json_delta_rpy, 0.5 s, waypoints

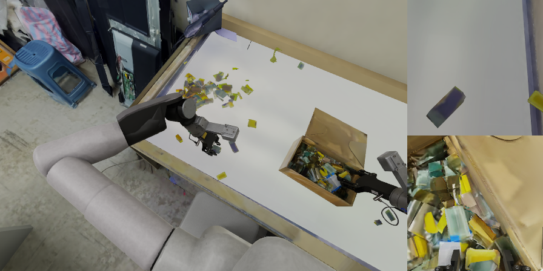R 449 -241 72, 32 47 -82, 83 -56 0, 51. L 328 222 16, 5 -50 -86, -100 -10 0, 38. Camera 108 162 747, 31 17 -94, 49 -87 1

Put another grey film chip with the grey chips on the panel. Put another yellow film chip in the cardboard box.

{"right": {"position": {"x": 0.4, "y": -0.4, "z": 24.7}, "rotation": {"roll": 0.0, "pitch": 0.0, "yaw": -0.2}, "grip": 0.74}, "left": {"position": {"x": 0.4, "y": 0.7, "z": 24.0}, "grip": 0.55}}
